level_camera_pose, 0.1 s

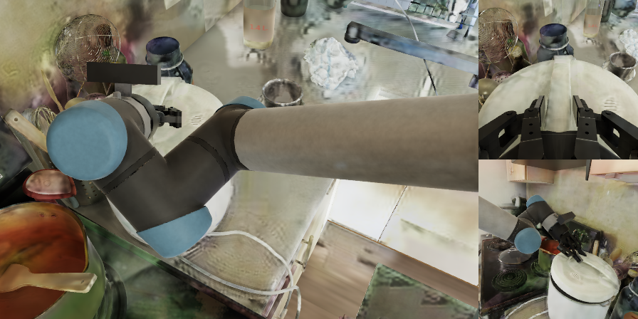R -153 459 506, 0 59 81, 100 4 -3, 34. Camera 905, 0 75 66, 100 0 0
R462615376500559581600504497034

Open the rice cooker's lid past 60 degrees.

R462608380498569573600506496000
